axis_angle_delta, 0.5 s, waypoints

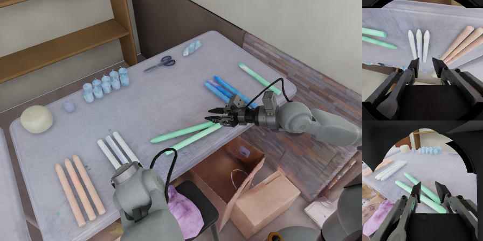R 572 106 100, 76 53 -38, 54 -84 -9, 38. L 523 473 118, 63 -1 -78, -13 98 -12, 36. Camera 125 513 834, 52 -33 -79, -54 -84 -1

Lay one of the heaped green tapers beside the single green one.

right position: 3.1 7.0 -1.0; rotation: -0.54 0.41 0.74 33.6; gripper: 3.7
left position: 0.0 0.0 0.0; rotation: 0.98 -0.19 -0.04 0.1; gripper: 3.6
